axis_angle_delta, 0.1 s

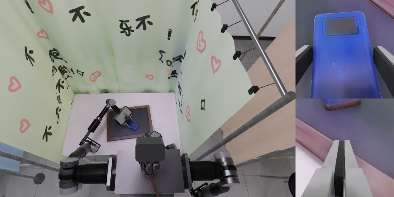R 352 25 31, 60 55 -58, 68 -74 0, 0. L 444 128 38, -39 -59 -71, -83 56 -1, 52. Camera -104 23 1408, 51 -3 -86, -3 -100 2

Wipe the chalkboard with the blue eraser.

right position: 0.0 0.0 0.0; rotation: -0.77 0.63 0.11 0.1
left position: -0.2 1.5 -0.1; rotation: 0.64 0.07 -0.76 0.4; gripper: 3.5
